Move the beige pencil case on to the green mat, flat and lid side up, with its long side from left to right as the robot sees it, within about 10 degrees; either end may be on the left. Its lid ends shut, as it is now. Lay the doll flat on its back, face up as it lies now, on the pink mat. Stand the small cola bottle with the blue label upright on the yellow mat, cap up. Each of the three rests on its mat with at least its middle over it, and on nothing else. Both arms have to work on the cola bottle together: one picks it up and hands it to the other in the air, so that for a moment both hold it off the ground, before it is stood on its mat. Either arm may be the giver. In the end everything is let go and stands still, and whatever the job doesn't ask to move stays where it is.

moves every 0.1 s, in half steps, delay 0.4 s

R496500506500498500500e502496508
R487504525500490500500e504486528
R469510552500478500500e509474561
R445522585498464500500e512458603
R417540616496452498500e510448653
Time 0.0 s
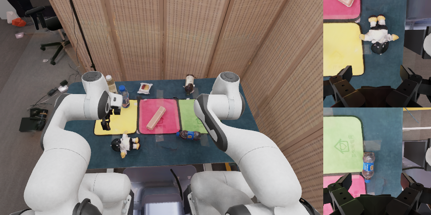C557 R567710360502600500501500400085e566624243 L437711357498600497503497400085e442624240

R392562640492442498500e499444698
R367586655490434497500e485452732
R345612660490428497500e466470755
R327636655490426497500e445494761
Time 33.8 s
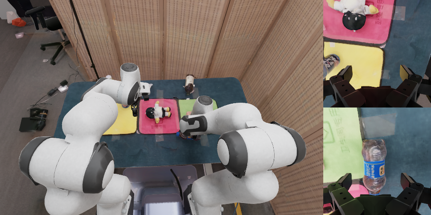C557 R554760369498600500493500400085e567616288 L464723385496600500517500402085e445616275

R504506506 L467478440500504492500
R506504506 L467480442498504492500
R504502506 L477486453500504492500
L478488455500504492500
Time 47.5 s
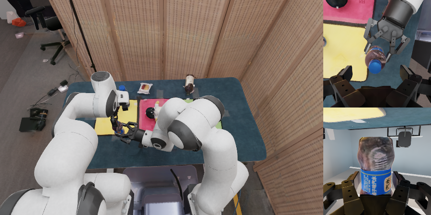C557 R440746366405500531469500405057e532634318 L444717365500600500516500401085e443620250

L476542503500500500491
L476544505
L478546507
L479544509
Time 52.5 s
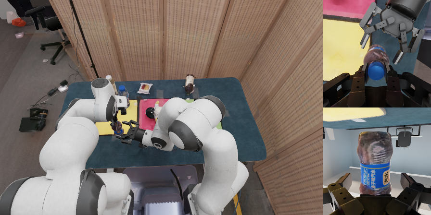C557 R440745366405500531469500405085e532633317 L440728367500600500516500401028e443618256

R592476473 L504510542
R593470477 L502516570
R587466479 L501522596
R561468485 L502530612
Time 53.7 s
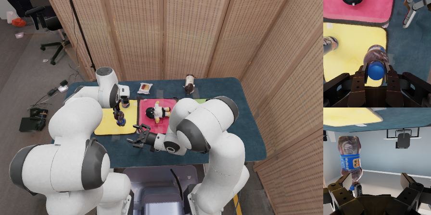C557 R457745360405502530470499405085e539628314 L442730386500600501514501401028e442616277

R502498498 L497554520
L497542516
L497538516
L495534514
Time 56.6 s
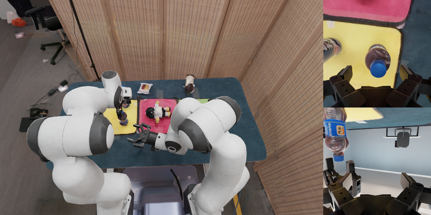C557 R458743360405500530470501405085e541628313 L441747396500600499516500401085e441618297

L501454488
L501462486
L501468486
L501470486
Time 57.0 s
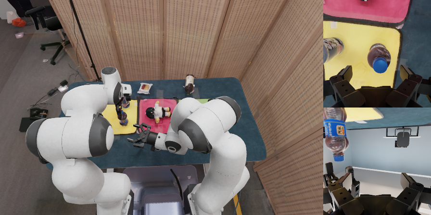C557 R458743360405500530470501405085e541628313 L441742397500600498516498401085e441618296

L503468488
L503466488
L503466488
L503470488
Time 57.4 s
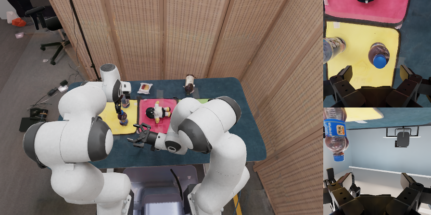C557 R458743360405500530470501405085e541628313 L441737397500600499516499401085e441617292

L503476488
L503482488
L503486488
L503488488
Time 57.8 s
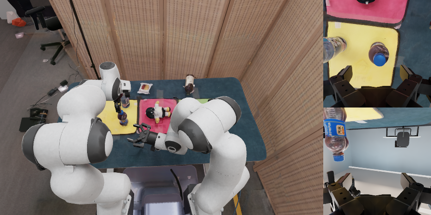C557 R458743360405500530470501405085e541628313 L441734397500600498516499401085e441617291

L503490488
L503492490
L503498490
L503502490
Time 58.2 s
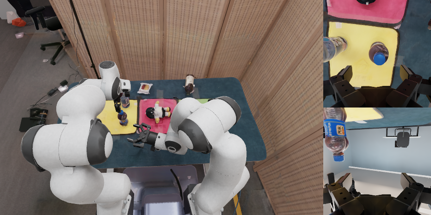C557 R458743360405500530470501405085e541628313 L441733397499600499516499401085e441617290

L502504492
L502504496
L504504502
L504502504
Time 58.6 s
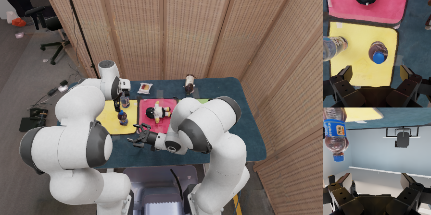C557 R458743360405500530470501405085e541628313 L441731396499600499516499401085e442616288

L504500506
L504500506
L504500506
L504500504
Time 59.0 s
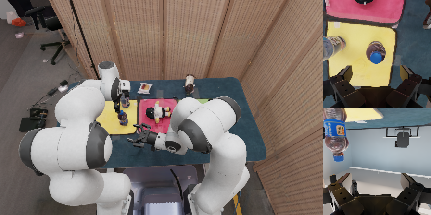C557 R458743360405500530470501405085e541628313 L441731395499600499516499401085e442616287

L502502504
hold
hold
hold
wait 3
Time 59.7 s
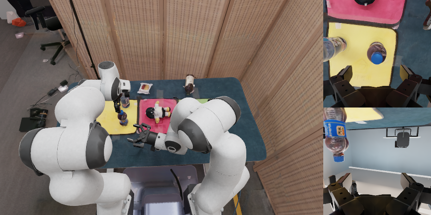C557 R458743360405501530470501405085e540628314 L441731395500600499516499401085e442616287

hold
hold
hold
hold
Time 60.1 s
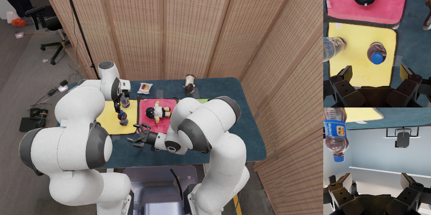C557 R458743360405501530470501405085e540628314 L441731395500600499516499401085e442616287

hold
hold
hold
hold
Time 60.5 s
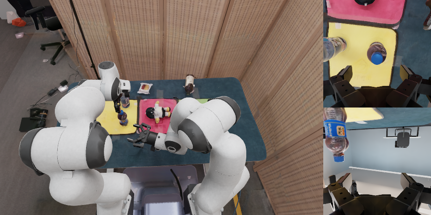C557 R458743360405501530470501405085e540628314 L441731395500600499516499401085e442616287

done
